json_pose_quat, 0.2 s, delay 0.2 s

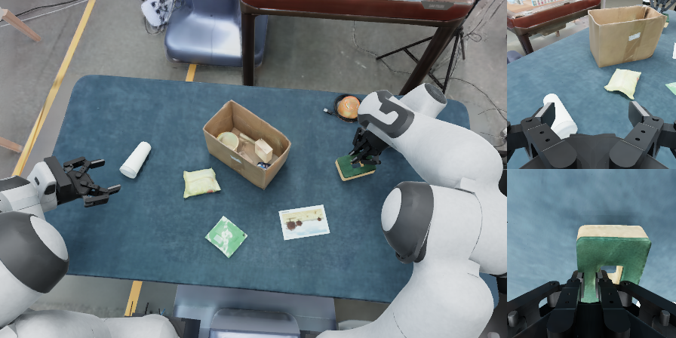R 584 -293 70, -11 35 -93, -93 -36 -3, 12. L 409 410 171, 57 -62 -53, -74 -68 0, 85. Camera 66 -10 1087, 40 3 -92, 10 -100 1
{"right": {"position": [0.584, -0.293, 0.070], "rotation": [0.115, -0.813, 0.553, 0.144], "gripper": 0.012}, "left": {"position": [0.409, 0.410, 0.171], "rotation": [0.195, 0.800, -0.352, 0.445], "gripper": 0.085}}

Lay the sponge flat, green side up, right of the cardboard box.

{"right": {"position": [0.586, -0.295, 0.047], "rotation": [0.118, -0.813, 0.551, 0.144], "gripper": 0.000}}
